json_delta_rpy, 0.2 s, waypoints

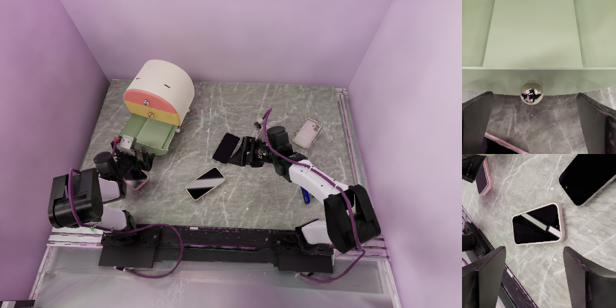R 264 -60 132, 38 77 -51, 35 -63 -70, 64. L 319 318 61, 92 -27 -29, -28 -96 1, 89. Camera -162 -49 974, 47 1 -88, 4 -100 1

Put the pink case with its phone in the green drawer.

{"right": {"rotation": {"roll": 0.3, "pitch": 0.6, "yaw": 0.4}}, "left": {"position": {"x": -22.0, "y": 8.6, "z": 1.2}, "rotation": {"roll": 0.3, "pitch": -0.3, "yaw": 0.7}, "grip": 1.00}}
